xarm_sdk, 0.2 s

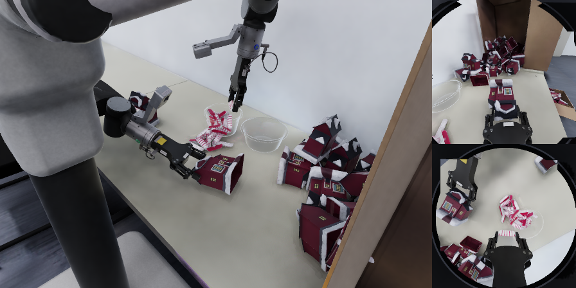R 453 -69 149, -13 11 -99, 58 82 2, 50. L 256 -146 59, 35 -87 -35, -93 -38 0, 60. Camera -115 -579 522, 58 59 -56, 72 -69 2
right.set_servo_cartesian([452.9, -69.1, 148.7, 179.0, -9.6, 144.8])
right.set_gripper_position(606)
left.set_servo_cartesian([255.8, -146.2, 58.6, -179.8, -69.2, -68.0])
left.set_gripper_position(726)

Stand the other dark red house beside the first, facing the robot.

right.set_servo_cartesian([444.6, -64.9, 151.6, 178.7, -11.1, 142.3])
right.set_gripper_position(477)
left.set_servo_cartesian([245.1, -114.0, 57.5, -180.0, -69.0, -67.6])
left.set_gripper_position(564)
